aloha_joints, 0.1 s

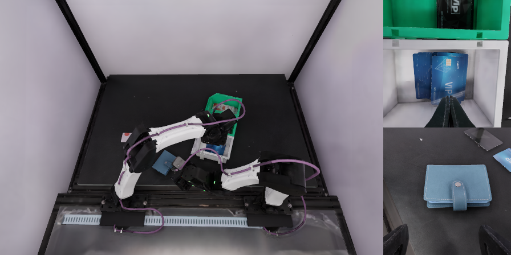R joints 79 95 35 22 17 13, 124 81 73, 43 69 -58, 85 -53 0, 60. L joints -59 119 102 -55 -7 -44, 258 -92 121, 26 -20 -95, -26 -96 13, 0. Camera -182 -3 965, 51 3 -86, 2 -100 -2
[-1.029, 2.080, 1.782, -0.964, -0.124, -0.767, 0.00, 1.386, 1.651, 0.609, 0.389, 0.293, 0.224, 0.69]

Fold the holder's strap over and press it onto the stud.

[-1.024, 2.078, 1.766, -0.948, -0.121, -0.758, 0.00, 1.386, 1.651, 0.609, 0.389, 0.293, 0.224, 0.70]
